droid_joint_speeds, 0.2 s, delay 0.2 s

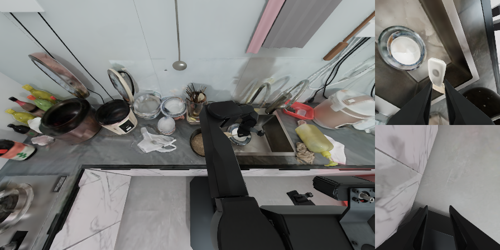R joints 14 20 -30 -33 -48 -5 15, 133 -552 -321, 12 -34 -93, -94 -34 0, 43. L joints 81 -2 -108 65 72 -56 -61, 521 -47 83, -14 1 -99, -84 52 13, 24. Torso joints 60. Base. Camera 216 315 756, 50 1 -87, 0 -100 -1

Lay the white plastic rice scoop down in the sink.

[0.00, 0.00, 0.00, 0.00, 0.00, 0.00, 0.00, 0.56, -0.26, 0.09, 0.00, -0.21, -0.32, -0.10, 0.24, 0.87, 0.000, 0.000, 0.000, 0.00]
